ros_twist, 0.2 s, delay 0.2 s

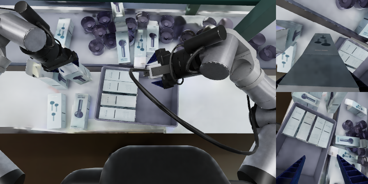R 398 -59 293, 10 57 -82, 93 24 29, 77. L 443 288 228, 8 -9 -99, 37 -92 12, 69. Camera 167 11 884, 25 -3 -97, 0 -100 3

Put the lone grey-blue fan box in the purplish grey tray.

right_twist: {linear: {x: 0.001, y: -0.002, z: -0.001}, angular: {x: -0.02, y: 0.01, z: -0.01}}
right_gripper: {position: 0.076}
left_twist: {linear: {x: 0.001, y: -0.067, z: 0.087}, angular: {x: -0.58, y: -0.32, z: -0.20}}
left_gripper: {position: 0.066}
